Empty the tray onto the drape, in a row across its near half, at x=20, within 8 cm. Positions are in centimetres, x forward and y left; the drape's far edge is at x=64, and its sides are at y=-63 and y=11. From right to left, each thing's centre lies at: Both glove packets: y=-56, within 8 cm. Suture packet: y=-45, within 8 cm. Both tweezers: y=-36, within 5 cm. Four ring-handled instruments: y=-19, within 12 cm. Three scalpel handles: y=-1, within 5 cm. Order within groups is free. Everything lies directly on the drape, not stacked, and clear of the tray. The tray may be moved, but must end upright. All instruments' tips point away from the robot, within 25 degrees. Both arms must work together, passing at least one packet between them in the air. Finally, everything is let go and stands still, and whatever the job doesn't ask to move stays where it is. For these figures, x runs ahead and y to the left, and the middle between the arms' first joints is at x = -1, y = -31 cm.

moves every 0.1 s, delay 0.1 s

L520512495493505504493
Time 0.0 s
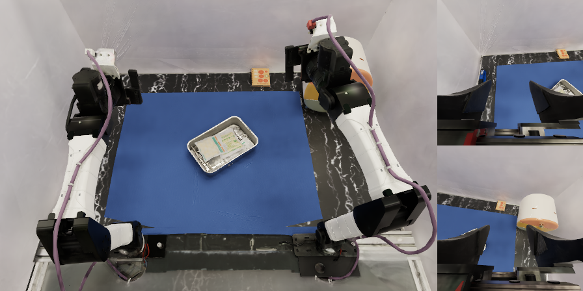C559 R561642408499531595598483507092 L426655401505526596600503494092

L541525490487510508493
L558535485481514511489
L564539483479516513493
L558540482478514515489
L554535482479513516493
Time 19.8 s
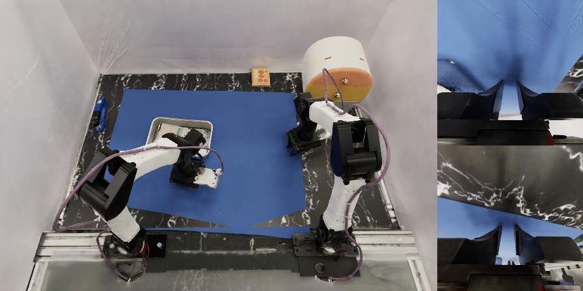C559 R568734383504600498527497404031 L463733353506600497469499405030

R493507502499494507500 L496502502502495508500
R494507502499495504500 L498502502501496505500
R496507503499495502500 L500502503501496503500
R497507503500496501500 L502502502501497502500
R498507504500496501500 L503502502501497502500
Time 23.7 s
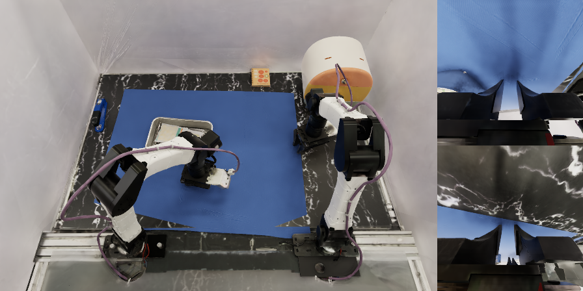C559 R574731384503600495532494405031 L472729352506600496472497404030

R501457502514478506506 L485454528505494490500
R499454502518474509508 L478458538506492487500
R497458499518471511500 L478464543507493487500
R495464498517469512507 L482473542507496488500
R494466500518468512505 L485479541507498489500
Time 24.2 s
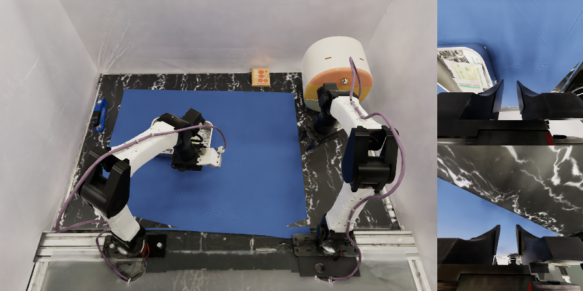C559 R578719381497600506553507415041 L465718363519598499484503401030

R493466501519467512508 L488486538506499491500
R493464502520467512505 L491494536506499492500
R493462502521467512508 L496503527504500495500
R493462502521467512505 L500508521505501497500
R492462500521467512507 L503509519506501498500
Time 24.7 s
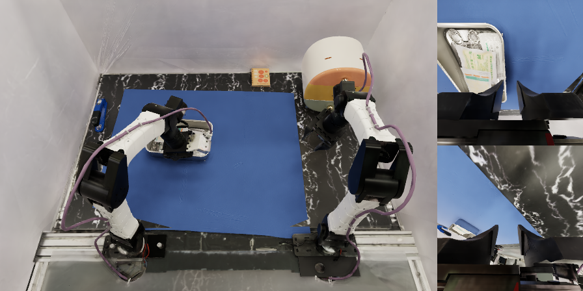C559 R579710378483597518574525438052 L460719372527596500487504401030

R491461498520466513500 L504512517506501498500
R491459498521466513507 L502519512504500499500
R491456500522466513505 L500524509
R491461504520474510500 L499520508503500500500
R490467507517481508500 L499514509504500500500
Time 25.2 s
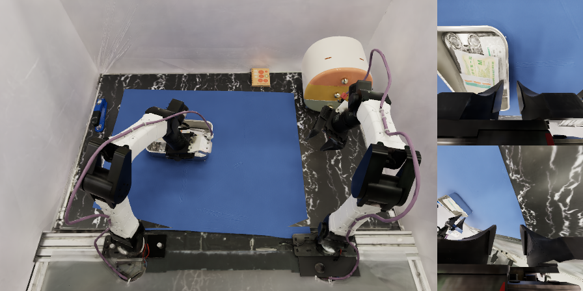C559 R579703375466592521585540466060 L461726373529596501487505401030

R489474508514488506500 L500506510505500500470
R490477509513491505500 L499502510504500500470
R492478511512493504500 L499501508503500500481
R492478512512494504500 L498501506
R493480511511496504500 L498501506
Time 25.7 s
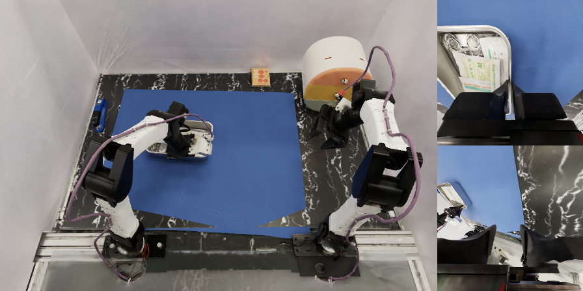C559 R578700375461589522587544476060 L462727374529596503486507401005

R494485508508497503500 L498501506
R496493505505499502500 L498501506
R499499505 L498501505
R500502504 L498501505
R501503502 L498501505
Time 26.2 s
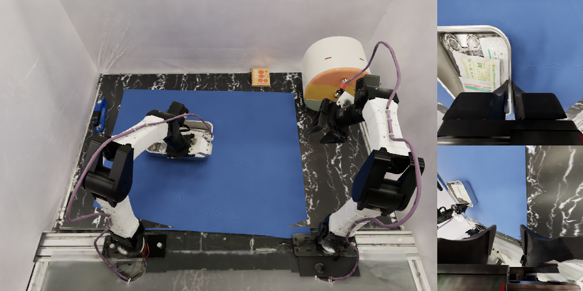C559 R577696377458586528586548481060 L462727374530595503486507401005

R501503501 L499501505
R501503500 L499501505
R500503499 L499501504
R500503498 L499501504
R500503498 L499501503
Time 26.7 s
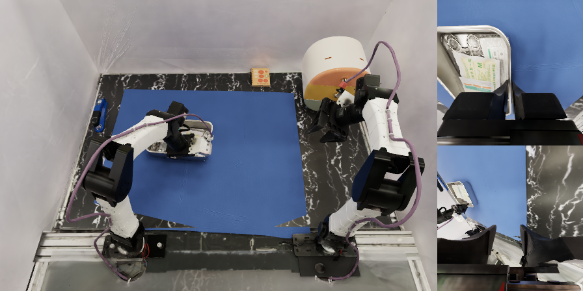C559 R577696378458586529586548482060 L462727375530595503486508401005

R500503498 L499501503
R500503498 L499501503
R500503498 L499501503
R500503498 L499501502
R500503498 L499501503
R500503498 L499500503
R500503498 L499500503
R501502499 L499501502
L499500503
L499500502
L499500502
L499500502
L499501502
L499501502
L499501502
L499501503
L499504502
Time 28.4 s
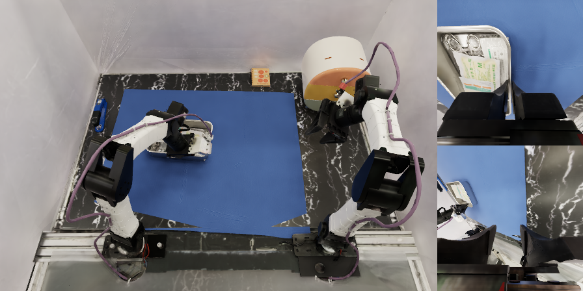C559 R577697377459586528586547481060 L462727375530595504486508401005

L499504502
L499505502
L499505502
L499506502
L499506502
L502506502501499501496
L505506501
L511506500501497501496
L516507499501496501496
L521507498501495501496
L524506496501496502496
L523506494500497501496
L522508492
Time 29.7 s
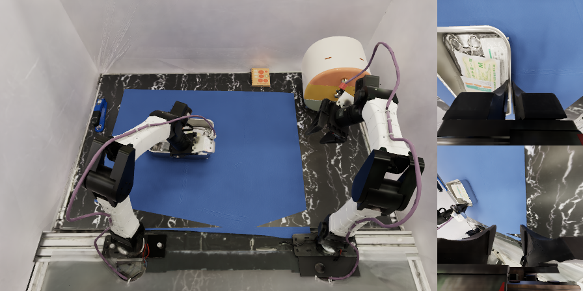C559 R577697377459586528586547481060 L465727376529595508491511401005

L520509491497498500496
L520508490497498500496
L520507489497498500496
L520506488496499500496
L520505487496499500496
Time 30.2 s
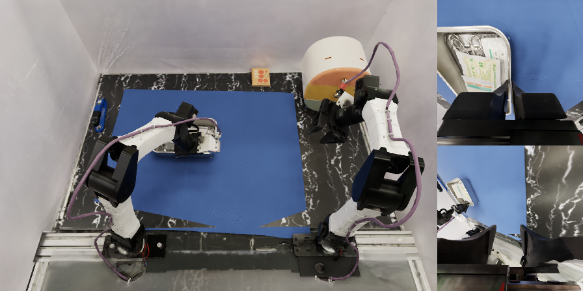C559 R577697377459586528586547481060 L469727377529595511494513401005

L519505487495500500496
L516505487495500500496
L514505487495500500496
L511506486495501500496
L511506486495501500496
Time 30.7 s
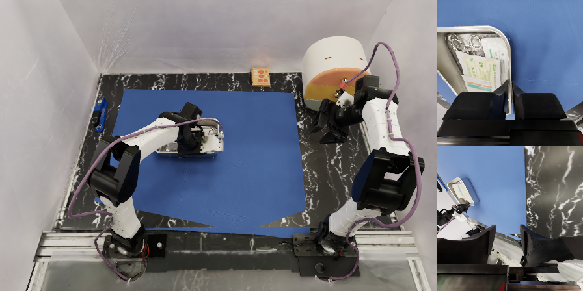C559 R577697377459586528586547481060 L471727377529595511495513401005

L511506486495501500496
L511507486495501500496
L511507486495501500496
L511507486495501500496
L511507486495501500496
L511507486495501500496
L511507486495501500496
L511507486495501500496
L506507487496502500496
L502506487496503500496
L496505487496505500496
L489504488497506501496
L484503488497508500496
L480502487498509501496
L479503487497508502496
L478502486497506504496
L479501486497505505496
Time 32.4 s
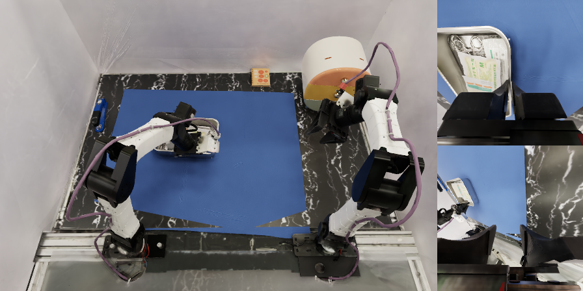C559 R577697377459586528586547481060 L468727377534594510488515402005

L478502486497504505496
L478501485497504505496
L477503486497503506496
L477504486497503506496
L479504485497502506496
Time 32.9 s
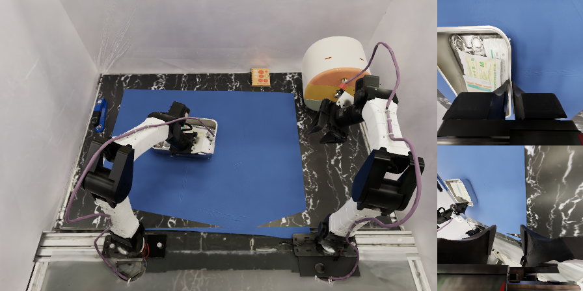C559 R577697377459586528586547481060 L465727378536593509483516403005

L482504485497501506496
L484504485497500506496
L485503485496500506496
L486502485496499507496
L500500500500500500496
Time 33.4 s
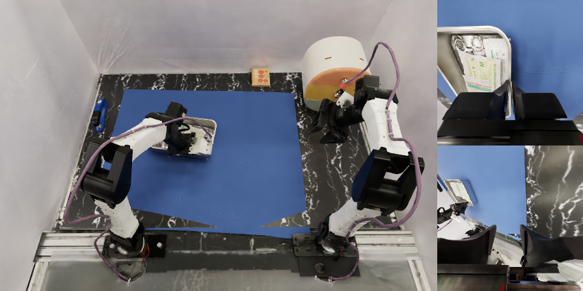C559 R577697377459587528586547481060 L464728378536593509482517403005

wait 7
L499500500500500501526
L499500500500500501526
L499500499500500501522
L499497497
L500495497
L500495497
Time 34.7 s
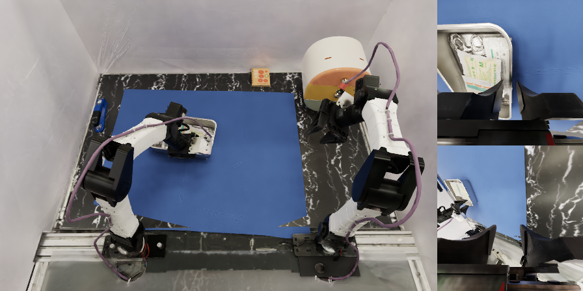C559 R577697377459587528586547481060 L464729379536593509482516403029

L500495497
L500481497
L500467497
L500454498
L501445502
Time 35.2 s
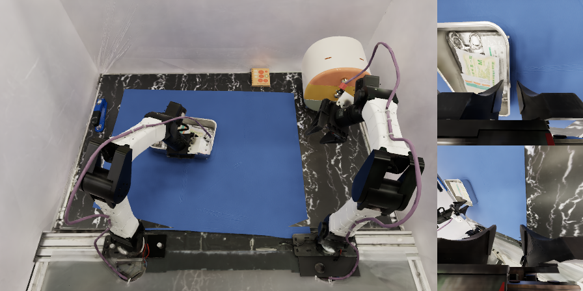C559 R577697377459587528586547481060 L463724378535593509482516403029

L492456499500493501500
L483470493498487503500
L464486487494474505495
L449493488493462506495
L436497488492453506490
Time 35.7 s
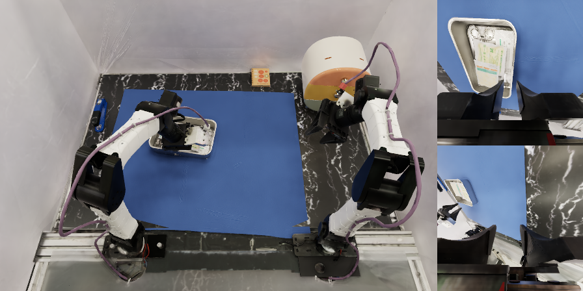C559 R577697377459587528586547481060 L457712378531594515497517401025

L430502485490448507493
L429505482488446507489
L429506481488446507493
L430506480488446507491
L431507480488446507495
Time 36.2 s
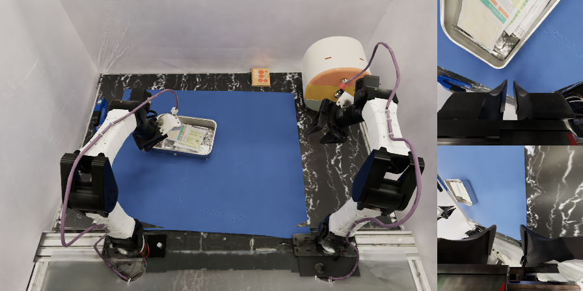C559 R577697377459587528586547481060 L430712376512597520555510417011

L433509482488446507489
L434511486489447506493
L441510491491456505500
L447510494494465503500
L453512495495472502500
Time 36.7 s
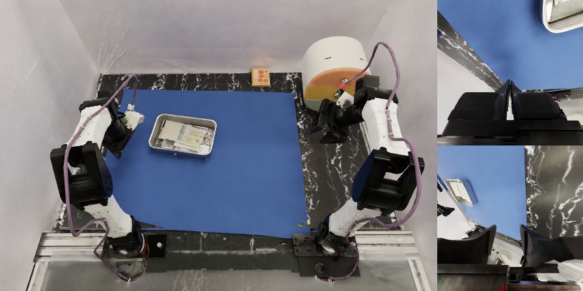C559 R577697377459587528586547481060 L405716372496599510591508460000

L456514497495476501500
L456516499495477500500
L456517499495478500500
L465517500496483501500
L474516500498488501500
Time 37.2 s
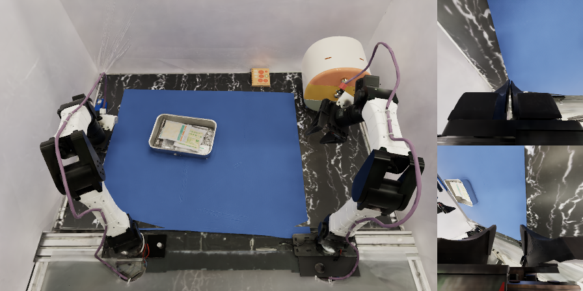C559 R577697377459587528586547481060 L389723370495600502599506486000

L485516503499493501500
L489516506501495501500
L492514506501496501500
L493511504500496501500
L495508502500497501500
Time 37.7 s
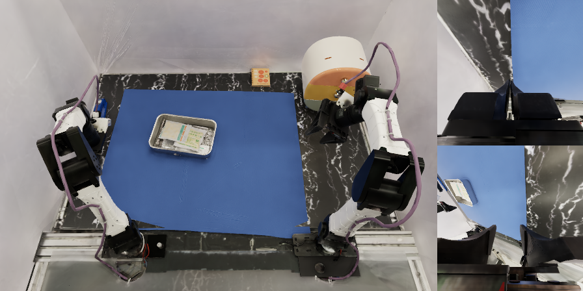C559 R577697377459587528586547481060 L386727371494600502599506489000

L497507500499497500500
L497507500499497500500
L497507499498497500500
L498507499498497500500
L498504499
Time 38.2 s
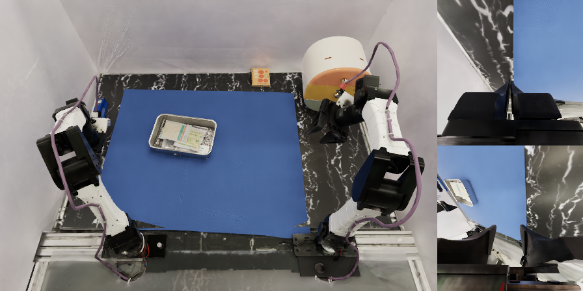C559 R577697377459586528586547481060 L385728371494600500599506491000

hold
L499498501
L499498501
L499498502
L499498502
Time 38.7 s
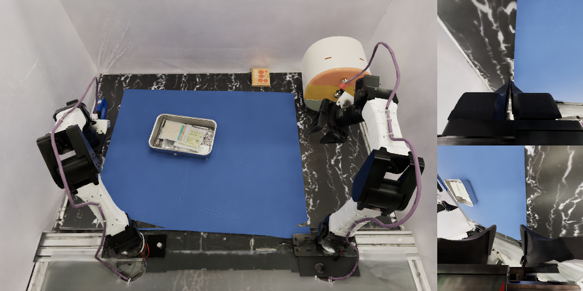C559 R577697377459586528586547481060 L385729371494600500600506492000

L499498502
L499498502
L499498502
L499498502
L499498501
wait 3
L500503500
L500507500
L500511500
L500514500
L500517498
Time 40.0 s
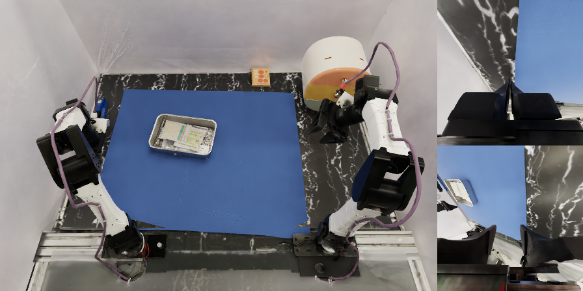C559 R577697377459586528586547481060 L384729373493600502599507493000

L501519496
L502517494
L504514492
L504512492
L505511491497501498500
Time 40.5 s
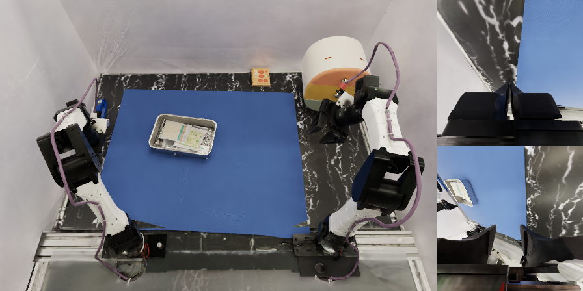C559 R577697377459586528586547481060 L383731374492600503599508493000

L505511491497501498500
L505511491497501498500
L504509492
L502505496
L501502499
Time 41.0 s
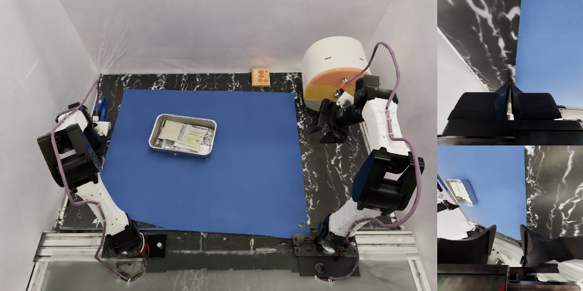C559 R577697377459586528586547481060 L384734371494600500600507493000

hold
hold
hold
hold
L500501500
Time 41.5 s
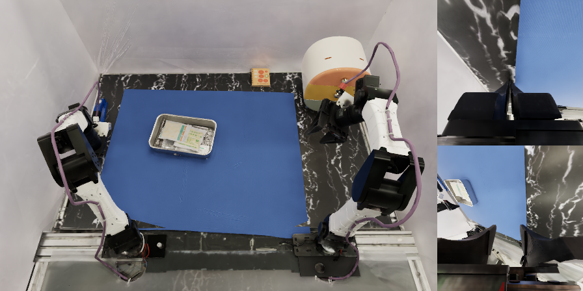C559 R577697377459586528586547481060 L384734371493600500599507492000

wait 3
L500508500
L500509500
L500510500
L500508500
L503507500
L505506500
L506505500
L508504500500499499500
L509503498
L511503497
L513503496500498499500
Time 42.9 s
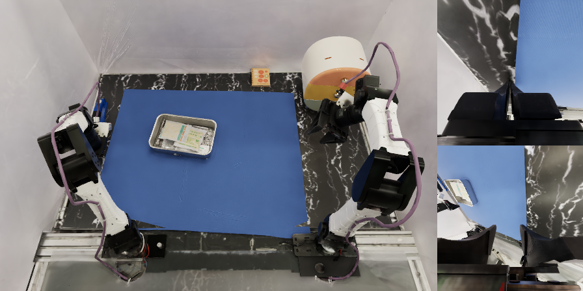C559 R577697377459586528586547481060 L384734371493600501599507492000

L515502495499497498500
L517502494499497497500
L519502493499497496500
L521502492499497496500
L522502492498497495500
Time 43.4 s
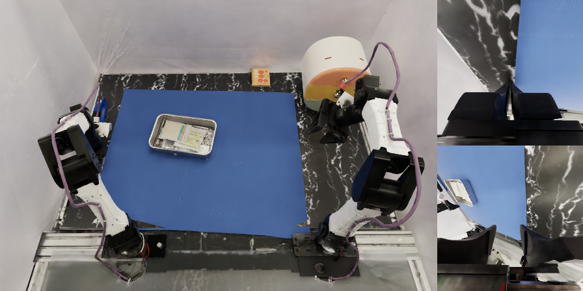C559 R577697377459586528586547481060 L385734371490600503599510493000

L523502492498497494500
L523502492498497494500
L524502491498497494500
L525501491498497494500
L524502491499497493500
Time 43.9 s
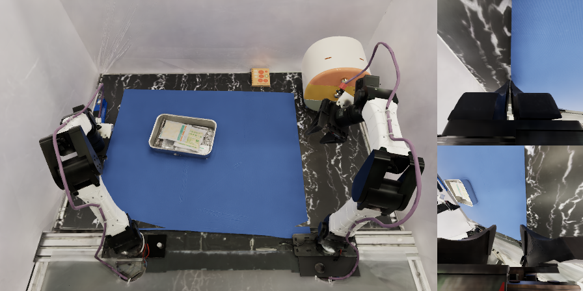C559 R577697377459586528586547481060 L387734370490599502599510494000

L525502491499497493500
L526502491498497493500
L528501490498497492500
L528502491498497492500
L529502490498497491500
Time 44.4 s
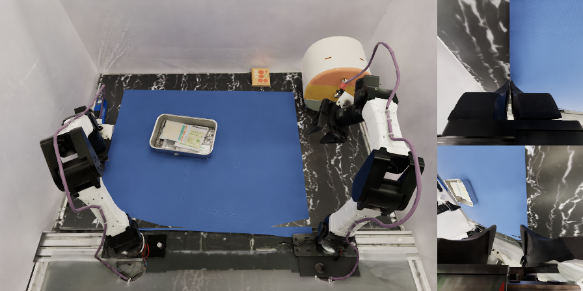C559 R577697377459587528586547481060 L388734369490599502599510495000

L530501491498497491500
L530501491498497491500
L531501491499497491500
L531501491499497491500
L529501492499497491500
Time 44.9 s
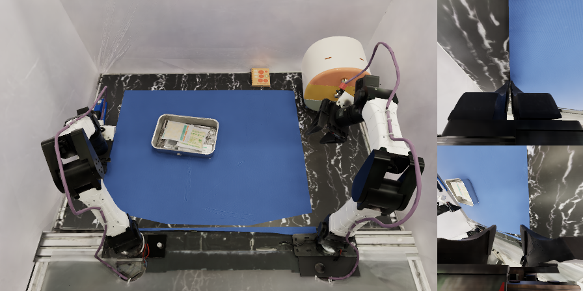C559 R577697377459587528586547481060 L391734367490600502599510496000

L525500494499498491500
L523500495499498492500
L523501496499498492500
L523501496499498492500
L523501496499498492500
L523501496499498492500
L523501496499498492500
L523501496499498492500
L523501496499498492500
L523501496499498492500
L523501496499498492500
L516501496499498492500
L510501497499498492500
L504502502499499492500
L498502507499501492500
L498502522499503492500
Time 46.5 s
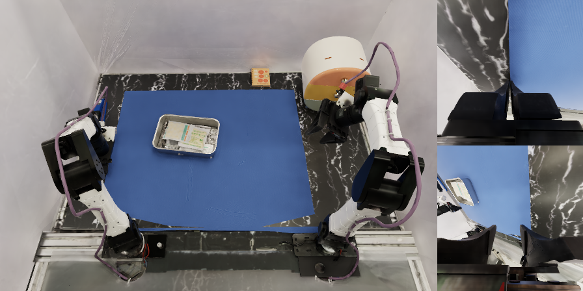C559 R577697377459587528586547481060 L391734367493600501600507497000

L498502534499505494500
L497502549502506496500
L498501559505507498500
L501499554507507499500
L501500567506508498500
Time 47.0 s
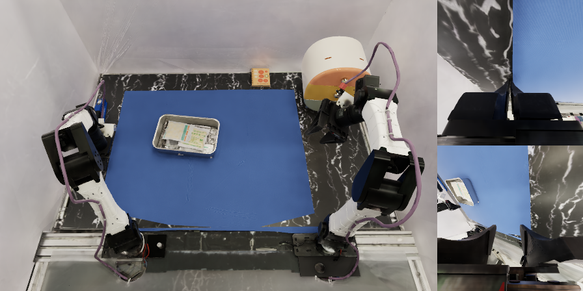C559 R577697377459587528586547481060 L389734375497600495600503493000

L505502559506508498500
L505503544505506498500
L506503539504505497500
L509503536504504497500
L513504534504504497500
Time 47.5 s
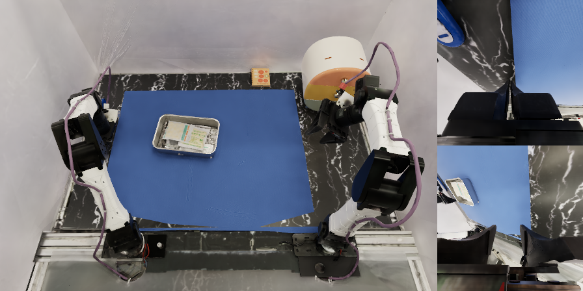C559 R577697377459587528586547481060 L389734389496600496599503487000

L518506529504503498500
L522506518504502497500
L525507514504501497500
L526507511504500496500
L528507508504499496500
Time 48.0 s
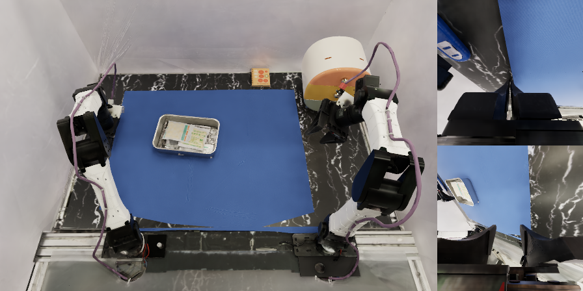C559 R577697377459587528586547481060 L390734392493600497598506483000

L530507506504499495500
L532507504504499494500
L532506502503499493500
L533506500502498492500
L535505498501498492500
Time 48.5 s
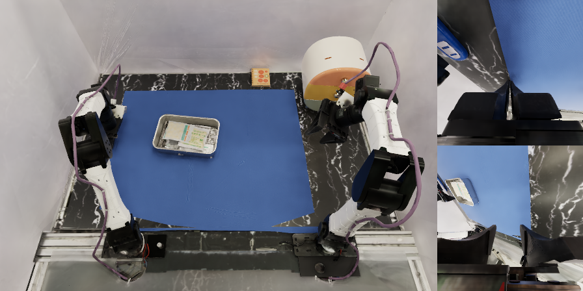C559 R577697377459586528586547481060 L392734393490600500598510483000

L537505496500498491500
L536505496500499491500
L535505496500499490500
L534504495500499490500
L535504494500498490500
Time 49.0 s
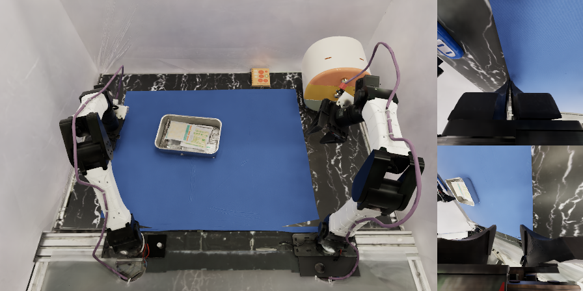C559 R577697377459586528586547481060 L394734392489599502598511483000

L535504493499498490500
L534504493498499490500
L532504494498499490500
L530503495498499490500
L529503495498499490500
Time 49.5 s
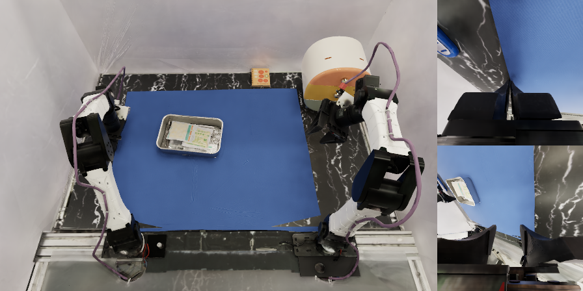C559 R577697377459586528586547481060 L396734391489599502598511483000

L529503495498499491500
L529503495498499490500
L529503495498499490500
L529503495498499491500
L529503495498499490500
L529504495498499490500
L529504495498499490500
L529504495498499490500
L521501497498499490500
L512499498498499490500
L512485498498499490500
L513470499499499491500
L526460499500509495514
L534454499503519500514
L546454498506532506533
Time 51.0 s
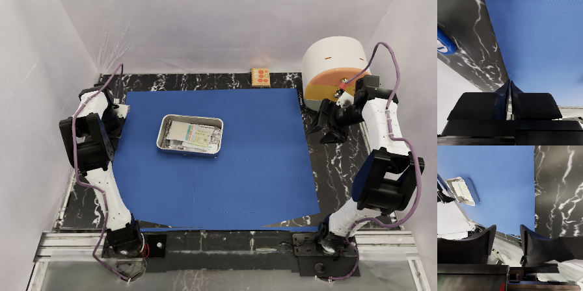C559 R577697377459587528586547481060 L399730390494600499598505479012

L557452499509543510522
L559455498510549514536
L554461502512550515522
L549466504515549514520
L547467506517549512506
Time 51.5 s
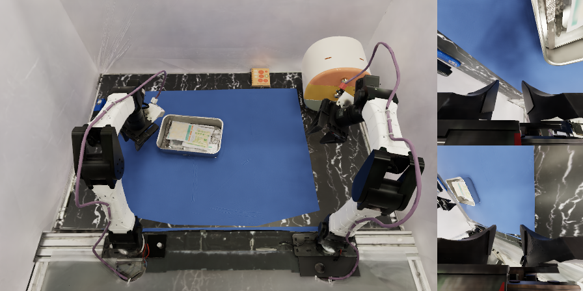C559 R577697377459587528586547481060 L423718385487598512569518430056

L548465508520549510500
L551463511523550507500
L554463512524550505500
L556464512524550504500
L554470514522547504500
